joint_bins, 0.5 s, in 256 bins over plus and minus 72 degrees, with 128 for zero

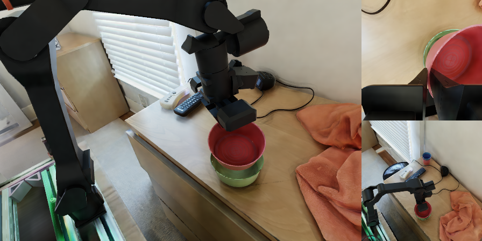R joints -12 103 83 -65 0 3, 343 -71 115, 9 -2 -100, -25 -97 -1, 1. Camera 100 -363 430, 34 71 -61, 82 -54 -17

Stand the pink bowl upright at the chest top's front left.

132 125 130 122 129 128 0
